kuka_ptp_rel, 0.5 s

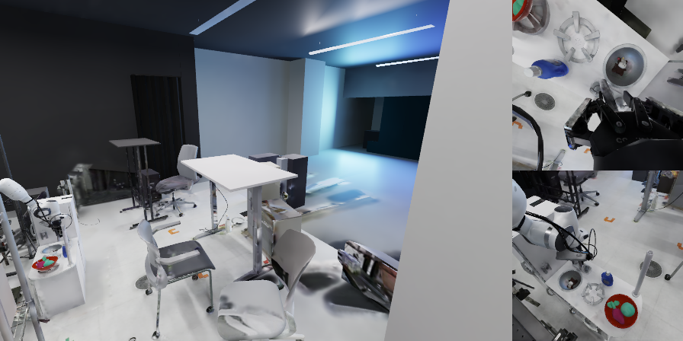R joints 9 75 4 -77 -7 151 -19, 646 151 132, -1 1 -100, -57 82 2, 52. Camera 1112 -2466 1274, 52 81 -26, 84 -54 0

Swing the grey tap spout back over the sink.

PTP_REL {A1 5.36, A2 -0.68, A3 -3.42, A4 -1.54, A5 7.31, A6 0.79, A7 18.32}
GRIP(52.1)
